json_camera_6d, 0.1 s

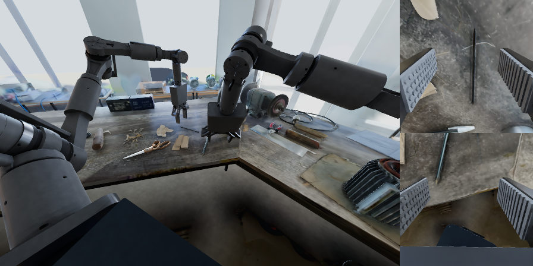R 75 23 523, 3 42 91, 100 4 -5, 65. L -106 -81 792, 1 82 57, 48 -50 72, 59. Base. Head 29 36. Camera 460, 0 -82 -58
{"right": {"position": [0.075, 0.023, 0.523], "rotation": [0.057, -0.907, 0.416, 0.998, 0.038, -0.054], "gripper": 0.065}, "left": {"position": [-0.106, -0.081, 0.792], "rotation": [-0.877, -0.268, 0.399, 0.481, -0.503, 0.718], "gripper": 0.059}, "base": [0.000, 0.000, 0.000], "head": [0.503, 0.620]}

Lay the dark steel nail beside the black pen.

{"right": {"position": [0.074, 0.023, 0.523], "rotation": [0.057, -0.907, 0.417, 0.998, 0.038, -0.054], "gripper": 0.066}, "left": {"position": [-0.081, -0.072, 0.789], "rotation": [-0.887, -0.266, 0.377, 0.461, -0.510, 0.726], "gripper": 0.060}, "base": [0.000, 0.000, 0.000], "head": [0.501, 0.618]}
